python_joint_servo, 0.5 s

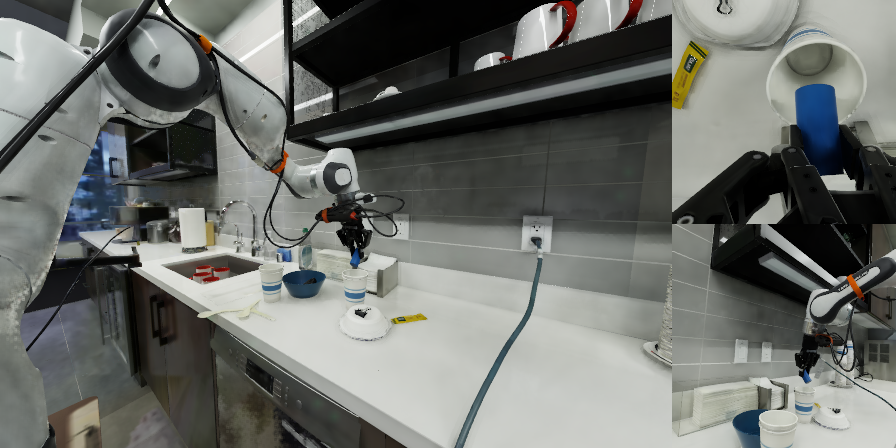R joints -4 18 5 -100 -6 132 4, 704 0 186, 24 -4 -97, -1 100 -5, 30. Camera 111 -438 359, 74 67 -9, 67 -74 0
arm.servo_j([-0.064, 0.314, 0.084, -1.738, -0.105, 2.295, 0.076])
arm.gripper.move(0.030)

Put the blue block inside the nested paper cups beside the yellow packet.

arm.servo_j([-0.075, 0.297, 0.081, -1.789, -0.067, 2.380, 0.130])
arm.gripper.move(0.000)
